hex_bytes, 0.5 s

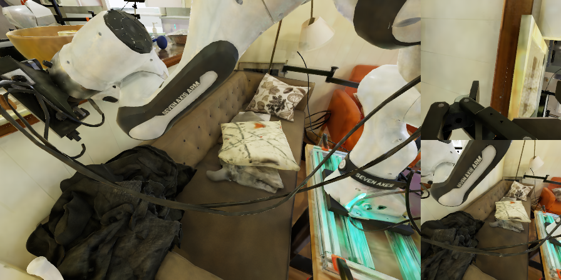R -410 203 369, -85 49 18, -48 -87 9, 88. Camera 802, 1 63 78, 100 -2 0

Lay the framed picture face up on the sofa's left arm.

7B78498836AD80D7F00CA
